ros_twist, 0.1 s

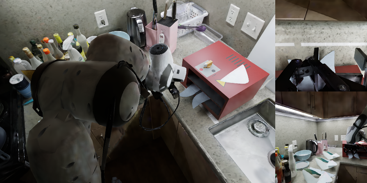R 575 -230 93, 14 -19 -97, 87 49 3, 66. Camera -11 -174 862, 60 13 -79, 8 -99 -10

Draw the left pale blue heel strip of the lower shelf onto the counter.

twist: {linear: {x: 0.025, y: -0.084, z: -0.006}, angular: {x: -0.03, y: 0.00, z: 0.07}}
gripper: {position: 0.066}
